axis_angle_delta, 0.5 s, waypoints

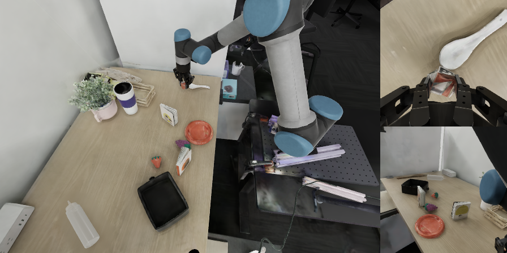R 560 -308 45, -1 1 -100, -85 53 1, 34. Camera 427 506 766, 7 -58 -81, -99 -12 0

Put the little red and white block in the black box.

position: 0.9 17.6 10.0; rotation: -0.21 -0.01 0.98 2.8; gripper: 0.0
